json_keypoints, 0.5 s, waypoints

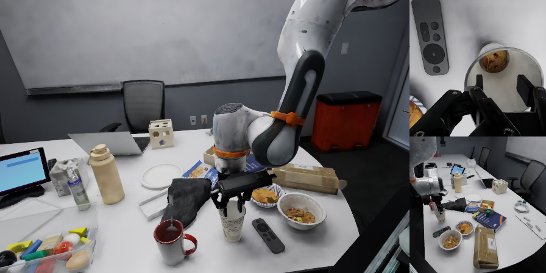R 412 249 109, -1 -1 -100, 33 94 -2, 46. Camera 13 590 615, 76 -49 -42, -57 -82 -7
{"arm": {"points": [412.3, 250.4, 229.0, 400.6, 217.4, 109.5, 422.4, 279.8, 108.5]}}

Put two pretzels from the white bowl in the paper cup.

{"arm": {"points": [411.0, 251.4, 228.7, 399.2, 220.5, 108.7, 421.0, 283.0, 108.7]}}
